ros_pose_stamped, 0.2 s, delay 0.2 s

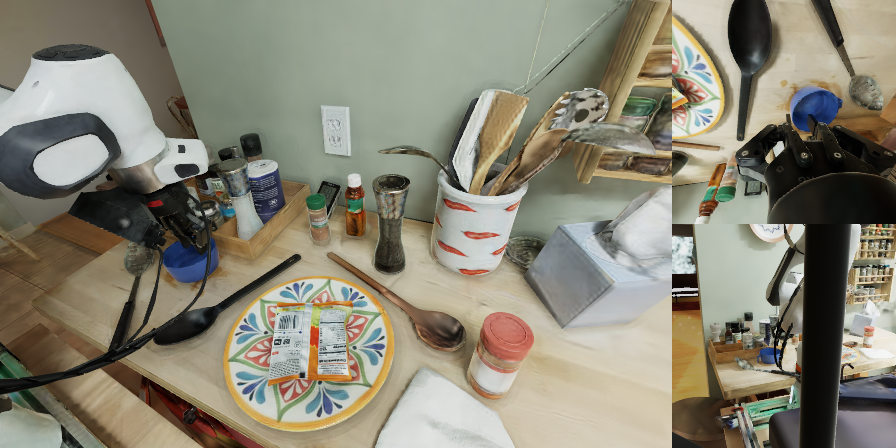R 362 -8 90, 17 13 -98, -5 99 13, 35. Camera 108 -494 449, 68 43 -59, 48 -87 -8
pose: {position: {x: 0.3619, y: -0.0075, z: 0.0902}, orientation: {x: -0.020, y: 0.994, z: 0.066, w: 0.088}}
gripper: {position: 0.0351}

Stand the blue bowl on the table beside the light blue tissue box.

pose: {position: {x: 0.3676, y: -0.0131, z: 0.0814}, orientation: {x: -0.023, y: 0.994, z: 0.071, w: 0.085}}
